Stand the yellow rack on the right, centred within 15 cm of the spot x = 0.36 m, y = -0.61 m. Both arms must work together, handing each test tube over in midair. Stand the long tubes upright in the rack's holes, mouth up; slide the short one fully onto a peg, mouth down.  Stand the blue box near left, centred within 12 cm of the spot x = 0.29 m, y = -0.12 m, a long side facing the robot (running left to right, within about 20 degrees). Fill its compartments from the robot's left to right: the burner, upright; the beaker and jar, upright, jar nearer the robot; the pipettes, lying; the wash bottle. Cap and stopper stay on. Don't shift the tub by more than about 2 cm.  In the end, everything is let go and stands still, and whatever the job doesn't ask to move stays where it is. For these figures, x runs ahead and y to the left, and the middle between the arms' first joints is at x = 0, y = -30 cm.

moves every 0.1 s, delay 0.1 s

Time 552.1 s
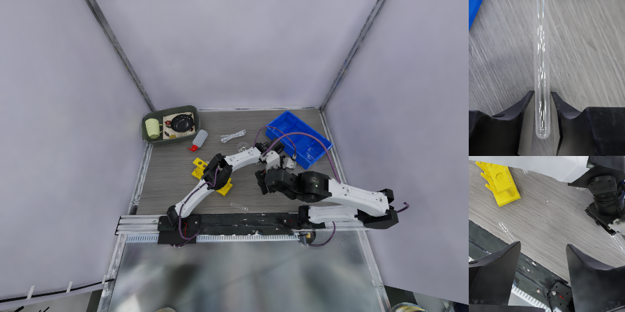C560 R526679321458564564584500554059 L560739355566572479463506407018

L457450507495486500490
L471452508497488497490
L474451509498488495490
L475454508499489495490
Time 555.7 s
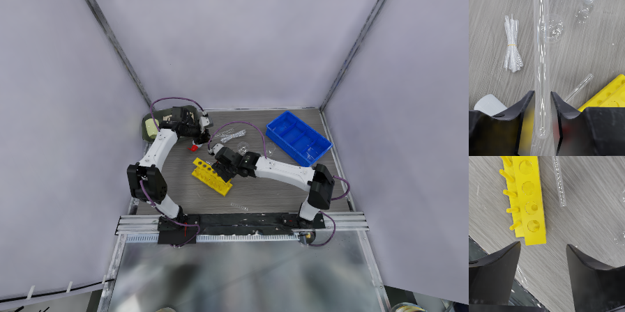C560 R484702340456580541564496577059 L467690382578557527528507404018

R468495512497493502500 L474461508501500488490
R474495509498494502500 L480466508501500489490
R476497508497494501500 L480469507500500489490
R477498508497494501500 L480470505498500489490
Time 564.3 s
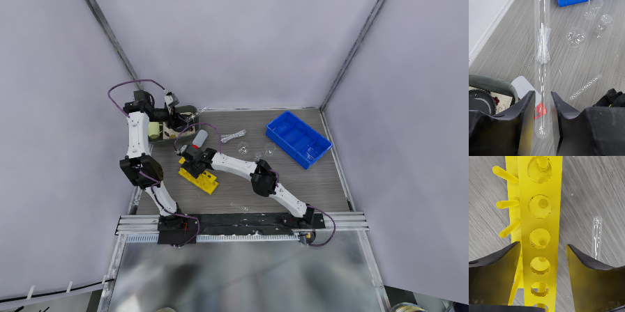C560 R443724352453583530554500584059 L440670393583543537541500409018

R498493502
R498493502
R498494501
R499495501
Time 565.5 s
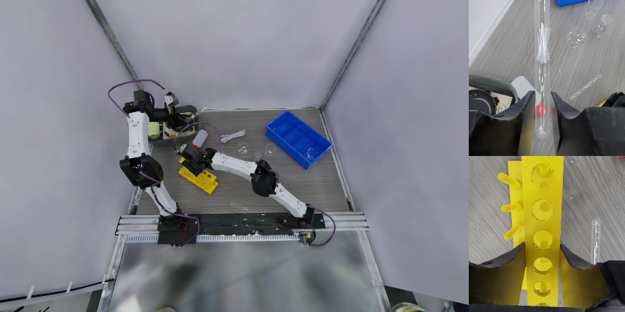C560 R442722353452582531554500584038 L440670393583543537541500409018

R501500500500500500463
R508486502500501501490 L507497503502499499490
R515473504501502501490 L514494506504499498490
R517469504 L516494506505499498490
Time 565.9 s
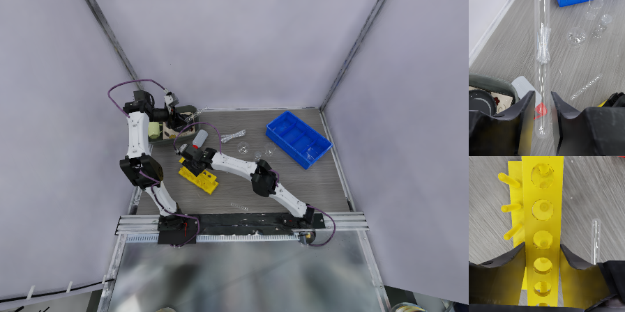C560 R442722352452582531554500584038 L440670393582543537541500409018

R526463500501503502490 L524493500504500497490
R535460500501505503490 L530492495504502496490
R543461498501507502490 L534492492504502496490
R529465502502506504490 L527493494504501497490
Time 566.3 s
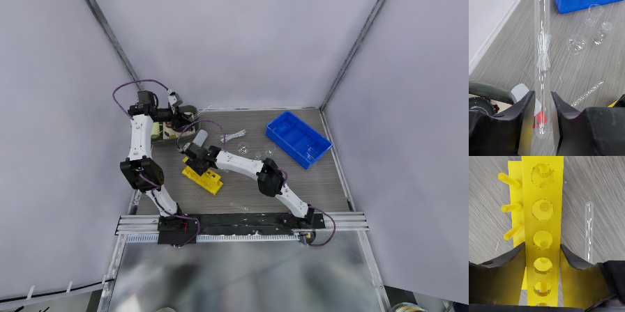C560 R450716350454584531556500583038 L446669393584540538541502409018

R527470502503507504490 L526493495504501497490
R531478499502507503490 L526494496504501497490
R541485496500508501490 L529497494503501496490
R534484498500507501490 L526498494502501497490
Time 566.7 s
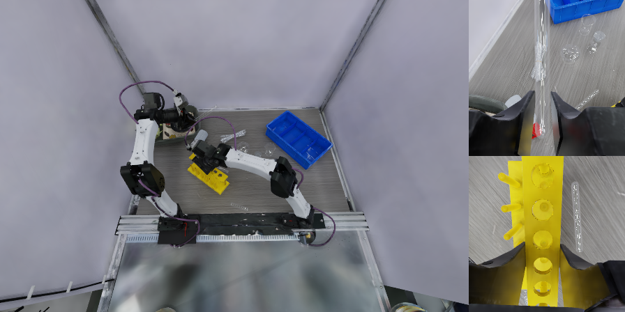C560 R460709349456583533560500580038 L454668391586536537539503408018

R533478501502508503490 L526496495503500497490
R534478500502508503490 L526495495504500497490
R543483495501509501490 L530497493503500496490
R535485497501508501490 L525496495503500497490
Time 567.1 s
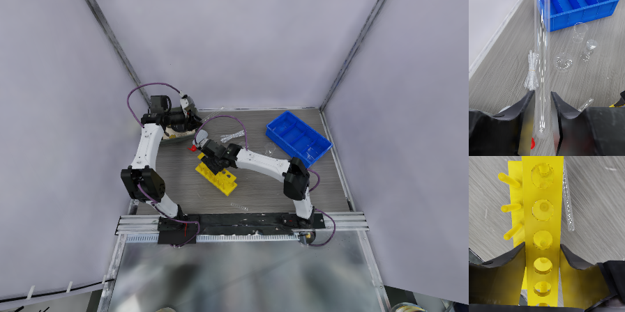C560 R471705347458583536565500576038 L461667388588533535537503407018

R536485497501508501490 L525495496504500497490
R538487496501509500490 L525495496504500497490
R546490494500510499490 L529498494503500497490
R539491496500508499490 L524497495503500497490
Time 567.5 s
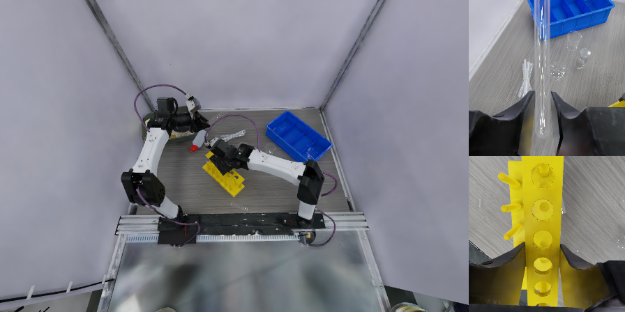C560 R482700345459582539569500572038 L469667386589530534534504406018

R540491495500509499490 L524496495504499497490
R542492494500510499490 L525496495504499496490
R548496491499511497490 L530497493504499496490
R541497493499509497490 L525496495504499497490
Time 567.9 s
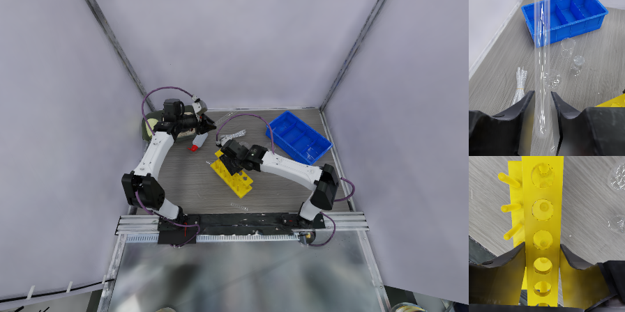C560 R493696343461582542574501567038 L477667383591527532532504405018

R541496494499510497490 L524495497504499496490
R543498493499511497490 L524494497504499496490
R550501490499513497490 L529496494504499496490
R542502492499511496490 L524496495504499496490
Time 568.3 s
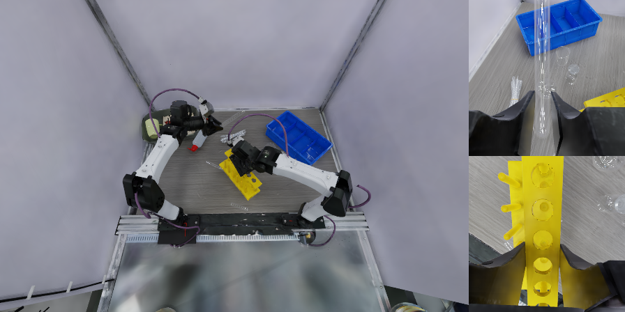C560 R504693340464581546580501561038 L484666381592524531531505405018

R542501491499511497490 L525495494504499496490
R541502490499510497490 L526493495505498495490
R546506488499510497490 L530494494505499495490
R551508488499508497490 L535494491505500495490
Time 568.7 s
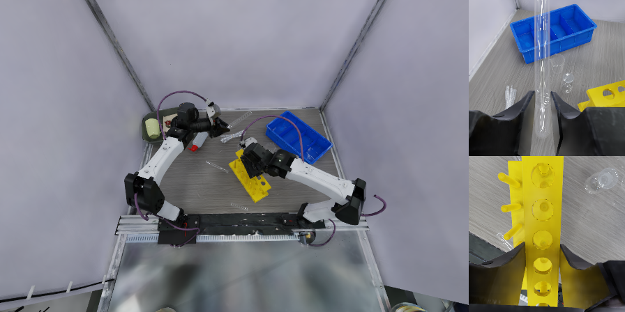C560 R515691337467581549584502554038 L493666378593521529529506404018

R552509491500505497490 L535493492505500494490
R545511494499503497490 L531494494505499494490
R542516499499498496490 L531496495504498494490
R539519503498494496490 L532497495504498494490
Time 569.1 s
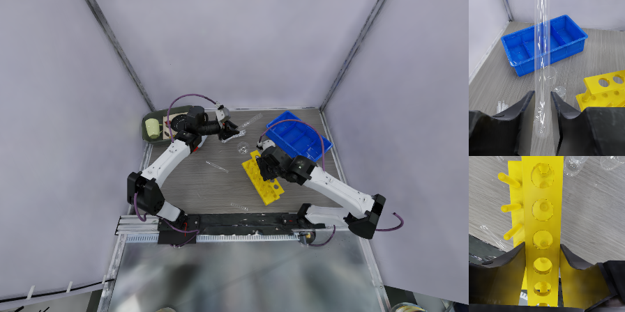C560 R530691335470579553589502546038 L503664374595517526525508403018

R537522506498491496490 L532498496504498494490
R534520511500489498490 L533500497503499495490
R529518515501486499490 L532504499502498495490
R527518519502485500490 L533506500501498495490
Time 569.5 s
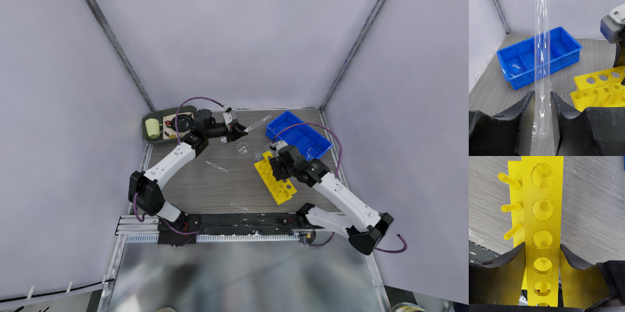C560 R545696337473581553589500546038 L512662370596512524523511403018

R514513516502485500490 L525504501501498496490
R513513518503484500490 L525502500502498495490
R513514520503484500490 L525500500503498495490
R520517525503485501490 L530499499503499495490
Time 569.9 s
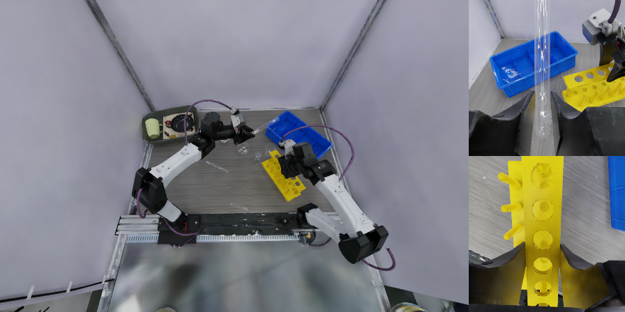C560 R555700341472580552587498550038 L520663368597510522521511403018

R519516523503487500490 L527500499502499495490
R516516524503487501490 L527499499502499495490
R516516525502488501490 L528494499503499494490
R520518528502490502490 L532491496504499493490
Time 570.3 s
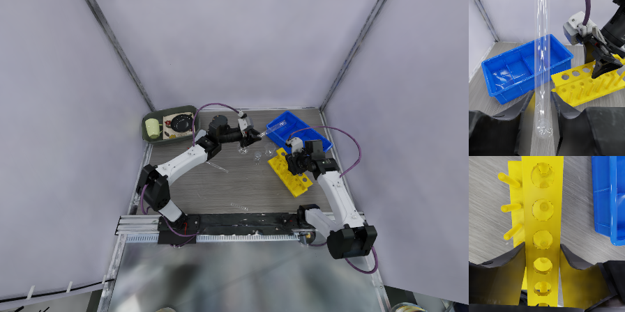C560 R565705347471581552585496553038 L527666365598510520519511402018

R518516526502492501490 L528489497504499494490
R512521521502492502490 L524489498503499494490
R506523515501491503490 L519488501503499494490
R504527512500492504490 L517489503503498494490
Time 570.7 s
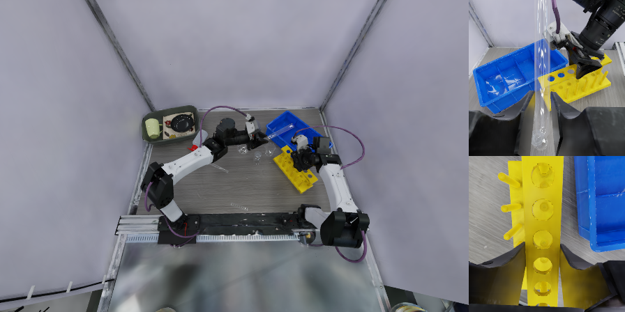C560 R573709354472581552584494554038 L534666362598508517516511402018

R504526510499494504490 L516491502503498495490
R501520509500495504490 L514492501502498495490
R496516506500495504490 L511491502502498495490
R494514503499495504490 L508490503502498495490
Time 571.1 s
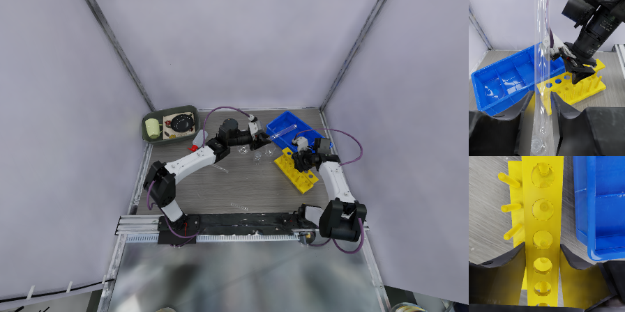C560 R576716355471582550583495555038 L537667362598507516516512402018

R492515500498495505490 L507490504502498495490
R492516498498495505490 L507490504502498495490
R492517497498496505490 L507490504502498495490
R492516497498496505490 L507490504502498495490
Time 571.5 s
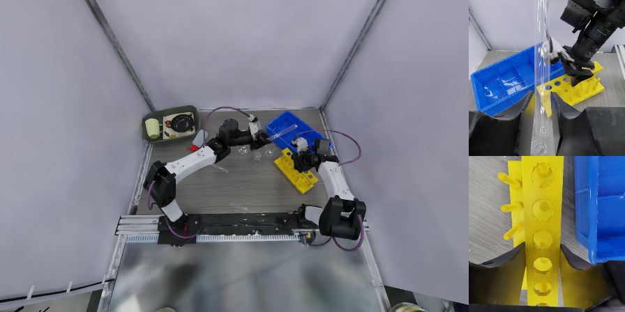C560 R576718355471582549583496556038 L537666362598507517516512402018

R492514498498496505490 L506492504502498496490
R493511500498496505490 L504493502502498497490
R493509500498496505490 L501495501
R493508500498496505490 L500497501
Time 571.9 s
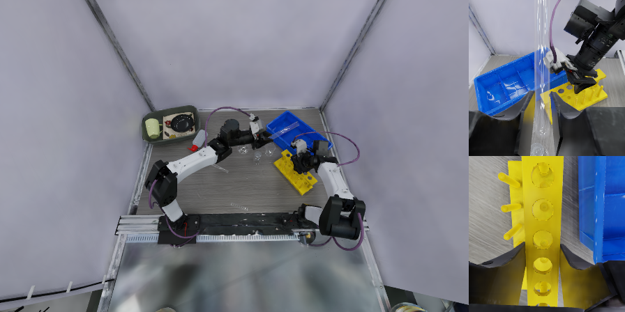C560 R576721355471583548582496556038 L539665363598503518518513402018

R492507499499497505490
R492506499499497505490
R492506499499497505490
R493505499498497505490
